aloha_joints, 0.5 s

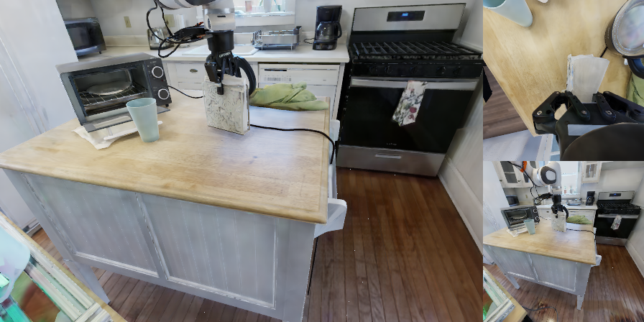R joints 12 29 -23 -95 13 120 77, 664 -87 151, -2 0 -100, 100 -3 -2, 38. Camera 25 -564 383, 70 47 -53, 53 -85 -5
[0.210, 0.509, -0.404, -1.659, 0.228, 2.100, 1.346, 0.43]

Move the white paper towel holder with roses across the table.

[0.337, 0.481, -0.423, -1.663, 0.233, 2.084, 1.753, 0.00]
